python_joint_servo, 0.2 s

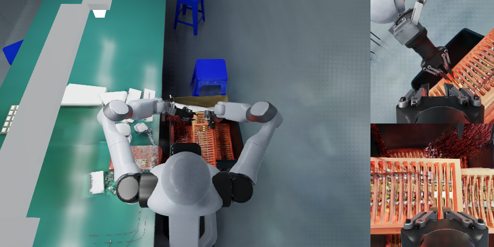R joints -142 -61 65 80 58 -16 -34, 511 -177 -88, 6 18 -98, 100 0 6, 10. L joints 147 68 -72 -72 -42 -36 13, 533 -84 40, 1 -84 -54, -74 36 -57, 31. Camera -143 10 1265, 46 -1 -89, -1 -100 1
right.servo_j([-2.475, -1.072, 1.142, 1.398, 1.008, -0.278, -0.596])
right.gripper.move(0.010)
left.servo_j([2.563, 1.182, -1.261, -1.263, -0.739, -0.622, 0.223])
left.gripper.move(0.031)

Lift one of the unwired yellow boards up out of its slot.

right.servo_j([-2.478, -1.073, 1.141, 1.395, 1.007, -0.277, -0.596])
right.gripper.move(0.007)
left.servo_j([2.571, 1.178, -1.275, -1.257, -0.187, -0.666, -0.096])
left.gripper.move(0.030)
